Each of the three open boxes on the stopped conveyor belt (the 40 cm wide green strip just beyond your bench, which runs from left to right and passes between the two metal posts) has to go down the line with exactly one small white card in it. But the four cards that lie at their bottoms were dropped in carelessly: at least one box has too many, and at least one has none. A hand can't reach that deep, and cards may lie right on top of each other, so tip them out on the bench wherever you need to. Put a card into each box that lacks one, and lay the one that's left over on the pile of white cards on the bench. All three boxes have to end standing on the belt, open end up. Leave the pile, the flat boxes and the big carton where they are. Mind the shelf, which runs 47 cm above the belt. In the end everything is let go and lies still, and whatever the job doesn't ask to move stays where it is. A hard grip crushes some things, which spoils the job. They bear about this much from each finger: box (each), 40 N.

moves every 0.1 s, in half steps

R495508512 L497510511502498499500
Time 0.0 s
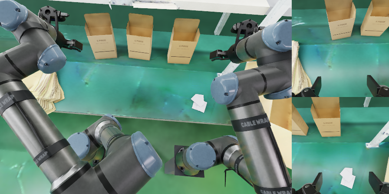C561 R587630374502586551600502494088 L420631386504587549600500491088

R493518525 L496518524504498501500
R480542562504500499500 L490546559508494500500
R469566594508498498500 L484570590515490500500
R458590629510498499492 L478596625519486501500
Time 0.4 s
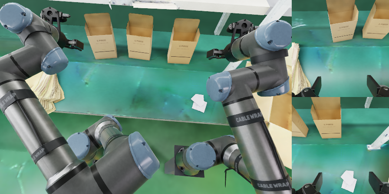C561 R585634380502585552600501494088 L419635392503586552600501494088

R448608652512498499492 L474616649523482500500
R444620668512498499488 L472628664525480499500
R441626677514498498488 L472636672527480499500
R439630680514498498488 L474636678527480499500
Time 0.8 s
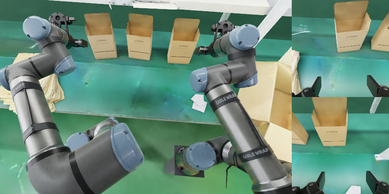C561 R579647399502582557600501495079 L415650411498580560600501502088

R440632682514498498492 L477636681527480501500
R442628683514498498491 L484624690525482499500
R445624684512498499493 L488614697521484500500
R453610686510498499493 L496596695516488499500
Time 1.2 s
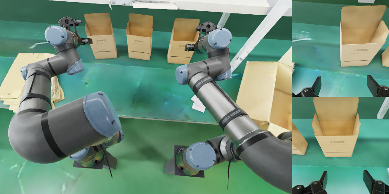C561 R572662421502579561600501496071 L412665434493574567600501509088

R460596688510498499495 L501578693513492501500
R473576689508498498500 L505556661508496500500
R481562688506498498500 L508540629
R491546679 L506524586
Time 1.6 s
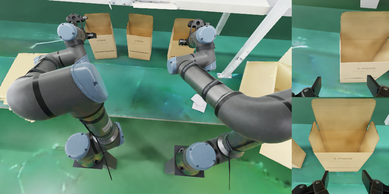C561 R568672444502577564600500497066 L412672454492571570599500512088

R497536671 L504514551
R500524639 L502506529
R502516610 L502502514
R502510572 L500500506
